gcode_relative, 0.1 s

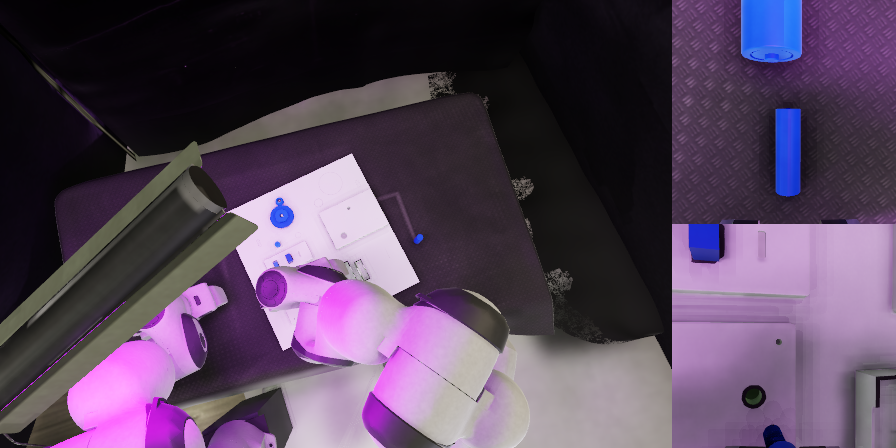R 306 -46 62, 1 -27 -96, 12 -96 26, 13. L 337 255 60, 0 0 -100, 13 -99 0, 24. Camera 194 -61 1257, 20 -7 -98, -32 -95 0

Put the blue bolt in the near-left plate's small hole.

T1 G91 G1 X1.9 Y1.4 Z-1.9 A0.0 B0.0 C0.0 S0.0
T2 G91 G1 X5.8 Y0.3 Z-7.0 A0.0 B0.0 C0.0 S25.3
